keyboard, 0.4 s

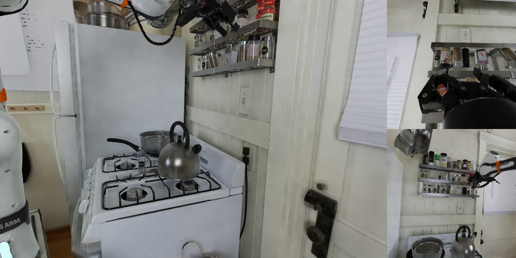R 135 -220 825, 74 58 34, -42 0 91, 76. Camera 390, 0 18 98, 100 -2 0

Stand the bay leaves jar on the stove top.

> d14 f29 w6 x22
